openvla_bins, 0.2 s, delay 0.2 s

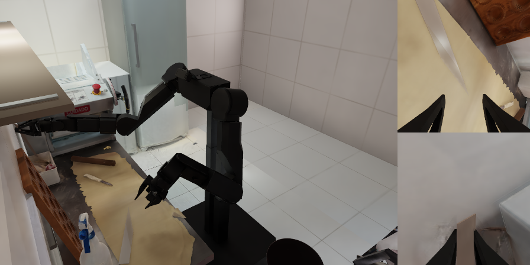R -823 -14 1301, -88 17 -45, -48 -29 83, 21. L -218 267 1102, -67 72 20, -74 -67 -8, 49. Camera 867, 0 -88 -48

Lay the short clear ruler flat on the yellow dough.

151 137 126 140 128 117 49 128 128 128 128 128 128 127
